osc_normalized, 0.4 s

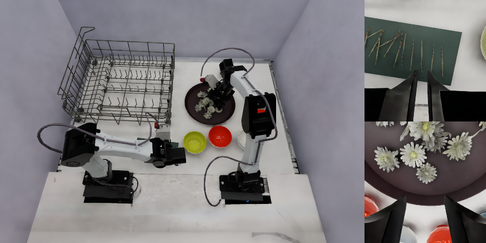R 387 -221 79, 11 19 -98, 85 -53 -1, 58. L 122 58 69, 65 5 -76, 7 -100 -1, 14. Camera -199 -21 976, 47 0 -88, 4 -100 2

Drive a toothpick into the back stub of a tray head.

[0.007, 0.002, -0.038, -0.018, 0.020, 0.021, -0.28, 0.004, 0.000, -0.035, 0.000, 0.000, 0.000, 0.70]
